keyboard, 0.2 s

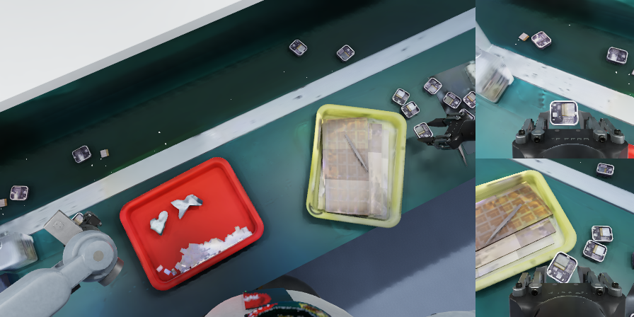R 484 1124 395, -42 87 27, 54 0 84, 47. L -388 1124 158, -39 86 32, 64 0 77, 44. Camera 1197, 0 96 28, 100 0 0

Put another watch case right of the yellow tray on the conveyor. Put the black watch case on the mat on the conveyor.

R> f2 s1 x20 L> f1 s1 x11
